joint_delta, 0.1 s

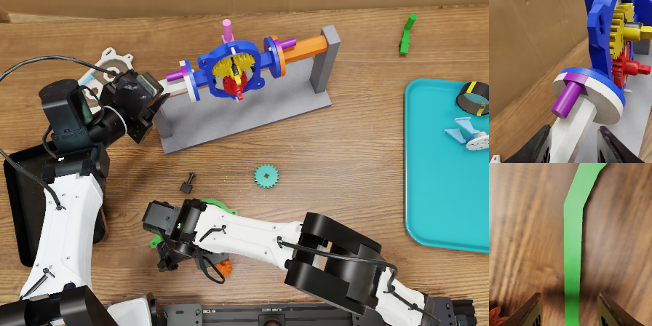R joints 68 127 91 -56 -1 -41, 151 137 17, 0 1 -100, 94 35 0, 37. L joints 12 81 54 -6 43 42, 405 211 244, 73 -56 -38, -67 -68 -29, 31. Camera 30 42 908, 33 2 -94, -2 -100 -2

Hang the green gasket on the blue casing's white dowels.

R494500486508500504501 L497499499500500499501
